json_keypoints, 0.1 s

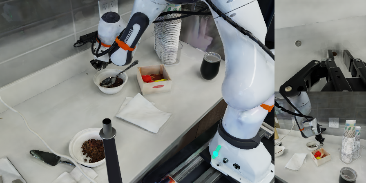R 696 73 21, 37 -4 -93, -6 -100 2, 21. Camera -197 602 745, 58 -50 -65, -64 -77 2
{"arm": {"points": [650.7, 78.5, 132.1, 696.8, 93.8, 20.5, 694.5, 53.0, 21.4]}}

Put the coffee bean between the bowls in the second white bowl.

{"arm": {"points": [656.5, 80.2, 123.1, 703.3, 97.4, 12.1, 701.1, 57.1, 12.3]}}
